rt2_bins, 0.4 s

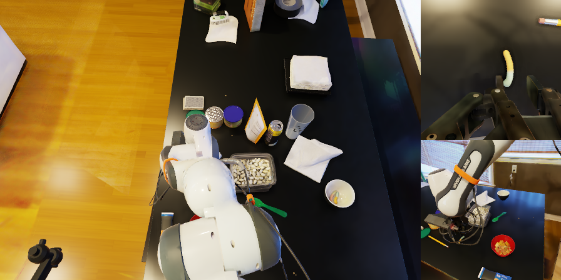R 590 299 64, 0 0 -100, 97 24 0, 32. Camera 183 132 1138, 44 13 -89, 29 -96 0

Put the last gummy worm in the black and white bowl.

0 128 128 112 129 128 129 163
